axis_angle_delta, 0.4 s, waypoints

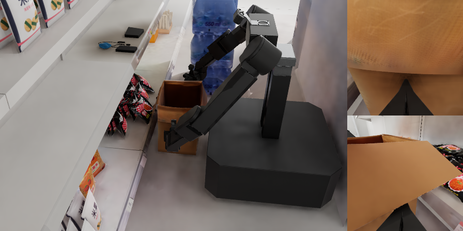R 377 -372 254, 55 83 -11, 83 -55 -2, 0. L 378 -24 197, 9 -99 -5, -100 -9 0, 0. Camera 155 1563 1371, 12 -82 -56, -99 -14 0

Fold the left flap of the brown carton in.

right position: 0.5 -1.1 5.8; rotation: 0.55 -0.70 0.45 1.1
left position: -0.1 -1.0 1.1; rotation: -0.80 0.47 0.37 0.2
